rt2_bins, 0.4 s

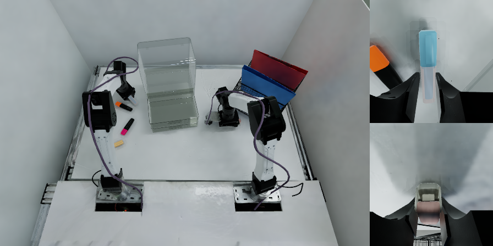R 357 -246 12, 2 -15 -99, 99 10 1, 26. L 507 327 37, 37 13 -92, 67 -72 17, 21. Camera -166 17 965, 48 0 -88, 0 -100 0

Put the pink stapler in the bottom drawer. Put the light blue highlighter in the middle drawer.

0 128 128 128 128 128 128 212 92 126 154 117 125 153 227
